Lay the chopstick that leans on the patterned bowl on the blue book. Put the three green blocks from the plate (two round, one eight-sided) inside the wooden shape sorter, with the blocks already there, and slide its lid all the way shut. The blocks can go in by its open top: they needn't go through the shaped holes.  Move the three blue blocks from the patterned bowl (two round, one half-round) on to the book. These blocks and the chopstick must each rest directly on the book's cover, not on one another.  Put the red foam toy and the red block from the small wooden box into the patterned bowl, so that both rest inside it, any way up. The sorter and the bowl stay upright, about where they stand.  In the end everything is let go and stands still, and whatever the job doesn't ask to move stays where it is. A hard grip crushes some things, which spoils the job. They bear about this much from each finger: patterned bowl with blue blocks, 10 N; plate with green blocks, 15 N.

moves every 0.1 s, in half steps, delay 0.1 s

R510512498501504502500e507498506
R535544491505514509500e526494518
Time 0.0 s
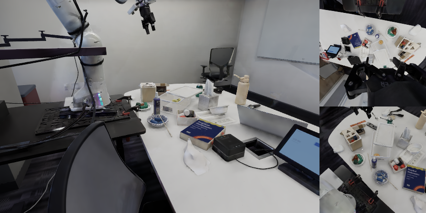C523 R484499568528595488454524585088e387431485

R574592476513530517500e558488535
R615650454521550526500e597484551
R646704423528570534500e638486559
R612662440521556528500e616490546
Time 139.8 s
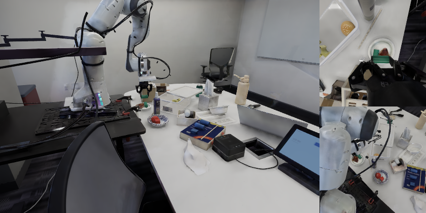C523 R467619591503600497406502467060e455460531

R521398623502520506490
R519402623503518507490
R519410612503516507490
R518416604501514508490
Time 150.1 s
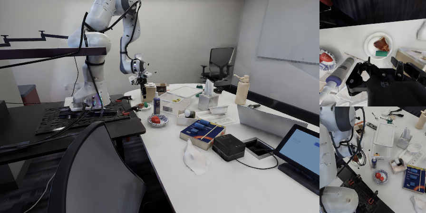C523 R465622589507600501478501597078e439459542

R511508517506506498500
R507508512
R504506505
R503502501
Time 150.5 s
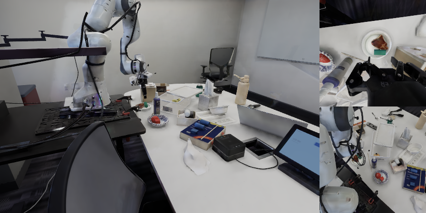C523 R467623591509600503480499598078e438460544

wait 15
R499514503
R498530507
R499552509498502501500
R501572515
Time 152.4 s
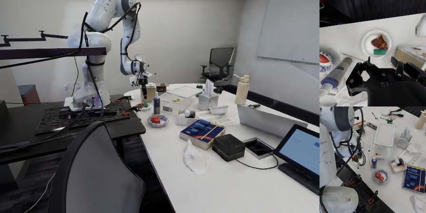C523 R467624591509600503481498598078e438462545

R505584518500504500500
R507586519
R510580515500504500500
R511570513
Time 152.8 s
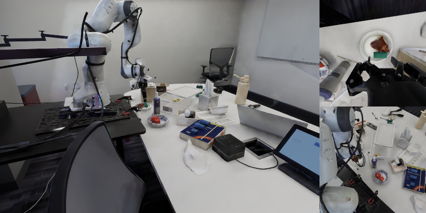C523 R466631592508600503482499598078e440468549

R513556512
R511546511
R510534509
R509526507
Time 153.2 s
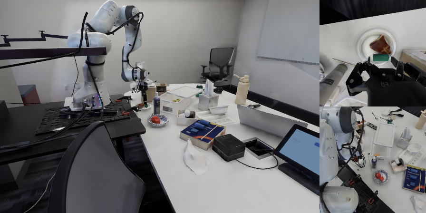C523 R467637592507600502483499598078e441473551

R508522505
R507520506
R506518504
R505514502
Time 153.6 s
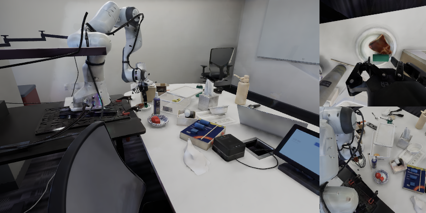C523 R467639593508600503483499599078e441475552

R504508500
hold
R500498500500502500460
R498496501500502500460
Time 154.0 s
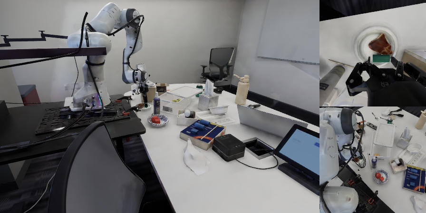C523 R468641593508600503483499599077e441477553

R497496499500500500460
R499496498500500500460
R499496498500500500460
R499496498500500500460
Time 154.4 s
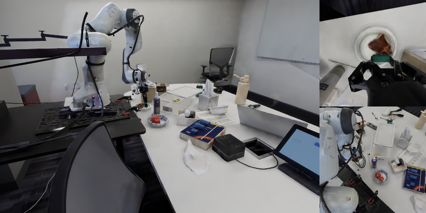C523 R468641594508600503484499599061e441477553

R499496498500500500460
R499496498
R499496498
R499496498
R499496498
R499496498
R499496498
R499496498
R499496498
R499496498
R497498497
R499498496
hold
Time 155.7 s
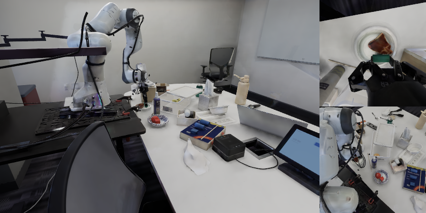C523 R468640593508600503484499599061e441476553

hold
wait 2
R500486500
R500470500
R500446500
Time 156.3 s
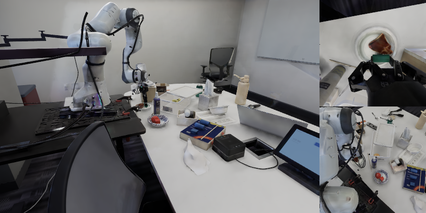C523 R468640593508600503484499599061e441475553

R499428498
R499396498498498501490
R498370494496494501490
R496360501495472504490
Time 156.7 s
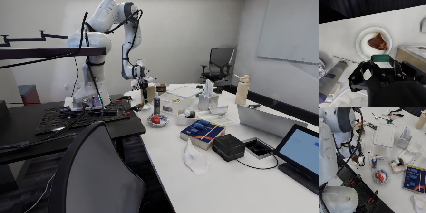C523 R468630595509599505484497599061e439468548

R495360504493450505490
R500376511493432505490
R508392514493426505490
R511412524494422502490
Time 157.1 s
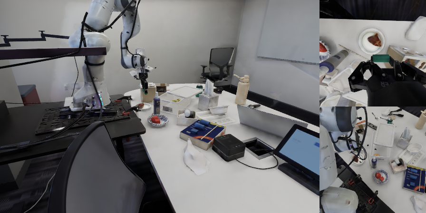C523 R467610598506600505463498593061e439454536

R511426534494420502490
R513440546494420502490
R517448560494420500490
R521460573494422500490
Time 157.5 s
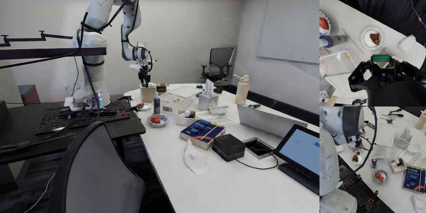C523 R466599603503600505431498572061e441448528

R522468581496422500490
R525478589496422501490
R526490595494422502490
R530498602494422502490
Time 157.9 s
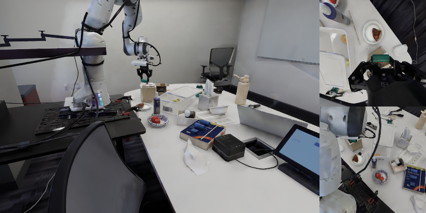C523 R466592612502600503408500540061e444449527

R531500608496422501490
R531506610496428501490
R532510607496436501490
R533528586499452503490
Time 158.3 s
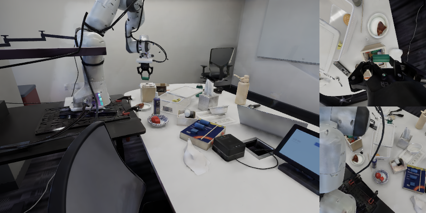C523 R467590625501600501400501503061e448455531

R532548567499464503490
R530554544498478501490
R525550531498486501490
R524534525499492498490
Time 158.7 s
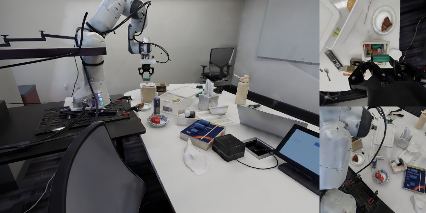C523 R467595632499600500401499486061e452462535

R526518522
R527508520
R528504517
R527506515
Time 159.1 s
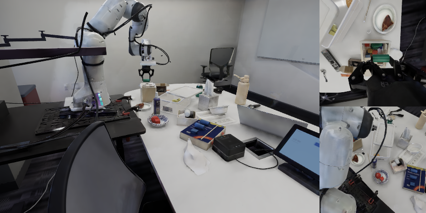C523 R467597633499600500401499485061e453464537

R527506513
R523508510
R516508509
R508506505
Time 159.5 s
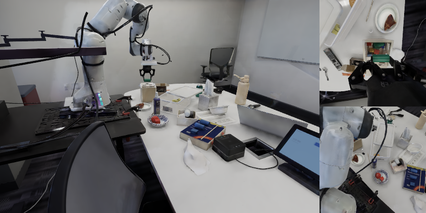C523 R470597634500600500401500484061e454466537

R503502501
hold
R497496499
R497496499
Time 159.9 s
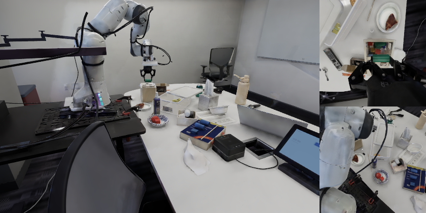C523 R471598635500600500401500483061e454467538

R497496497
R497496497
R497496497
R497496497
R497496497
R499496496
R499498496
R500498496
R500498496
R500498496
R500498496
R500498496
R500514496
R500530496
R501556497
R501580502
R501590508
R498594516
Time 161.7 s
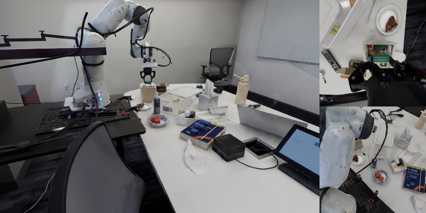C523 R471603632500600498402500482061e455469538

R500584523504504500490
R503572529506506500490
R505556530506506498490
R505546530506504498490
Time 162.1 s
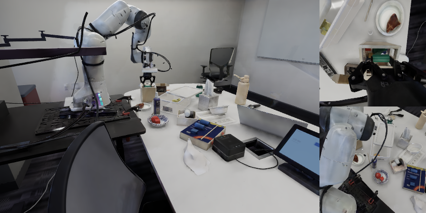C523 R470613631499600498402498482061e457474541

R505534530506504498490
R506526528506504498490
R506522528506504498490
R506520526506504498490
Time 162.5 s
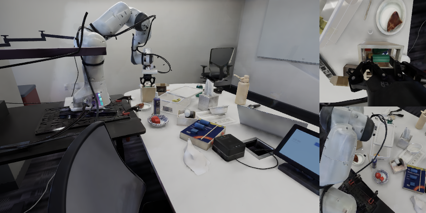C523 R470615631499600498402498482061e457476542

R505520524506504498490
R505522524506504498490
R503520520
R501516515
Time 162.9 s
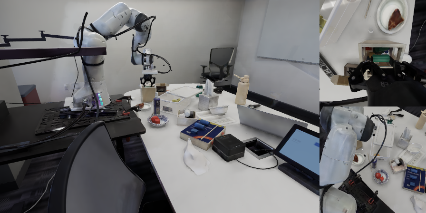C523 R470616633499600500401499483061e457477543

R501508508502502499514
R501502504499500498508
R502496499499500498508
R501494497
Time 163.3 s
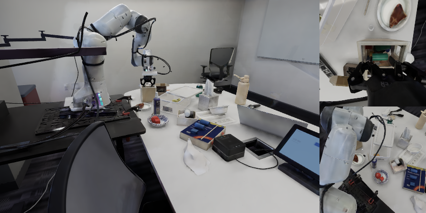C523 R470618635500600501401500484067e457480544

R500496496
R500496494
R500496494
R500496494
